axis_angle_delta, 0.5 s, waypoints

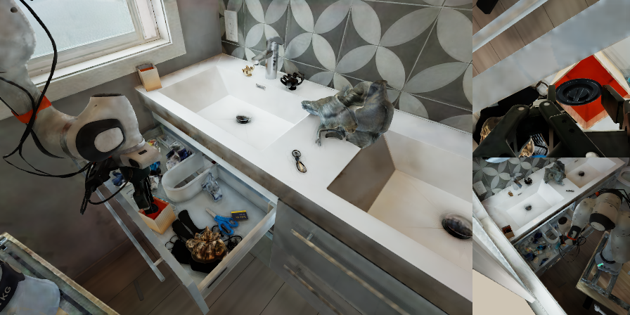R 341 -24 -149, -19 -16 -97, 71 66 -25, 48. Camera 106 -475 434, 63 36 -69, 46 -89 -5

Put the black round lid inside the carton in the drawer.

position: 1.5 0.6 -3.2; rotation: 0.62 -0.78 0.09 6.7; gripper: 3.8
